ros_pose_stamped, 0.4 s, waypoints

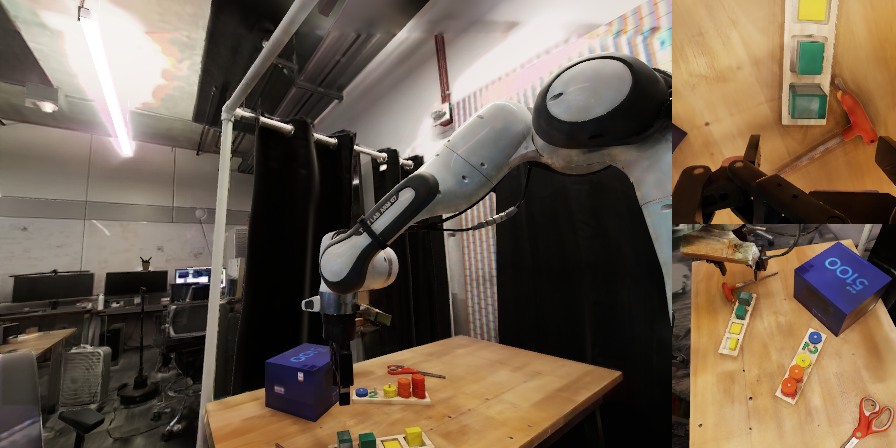R 487 241 118, 0 1 -100, -96 27 0, 82. Camera -74 489 392, 90 -41 14, -40 -91 -4
pose: {position: {x: 0.4875, y: 0.2415, z: 0.1178}, orientation: {x: -0.606, y: 0.796, z: 0.005, w: 0.003}}
gripper: {position: 0.0816}

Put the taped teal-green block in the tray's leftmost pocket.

pose: {position: {x: 0.4820, y: 0.2404, z: 0.1544}, orientation: {x: -0.606, y: 0.796, z: 0.001, w: -0.002}}
gripper: {position: 0.0814}
